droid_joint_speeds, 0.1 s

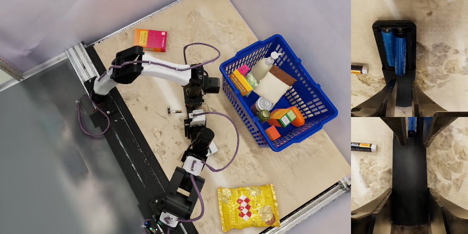R joints 35 106 38 35 -28 -17, 302 -10 19, 34 81 -48, 92 -39 0, 38. L joints -33 124 98 -64 0 -99, 332 48 36, -2 1 -100, 91 -41 -2, 15. Camera 104 -206 1184, 12 21 -97, 86 -51 -1

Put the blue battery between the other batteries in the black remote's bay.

[0.00, 0.00, 0.00, 0.00, 0.00, 0.00, 1.00, -0.01, 0.01, 0.02, 0.00, 0.00, 0.00, 0.82]
